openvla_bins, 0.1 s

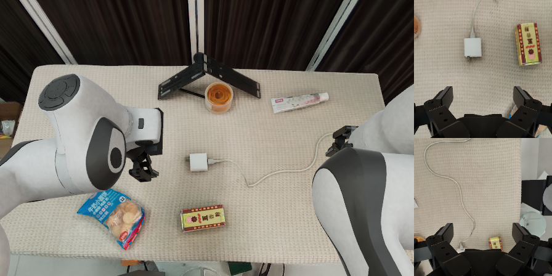R 246 76 570, -1 36 93, -7 93 -36, 85. L -128 44 721, 27 34 90, 3 93 -36, 85. Camera 869, 1 -36 -93

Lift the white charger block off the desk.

128 128 128 128 128 128 255 138 129 141 129 132 125 255
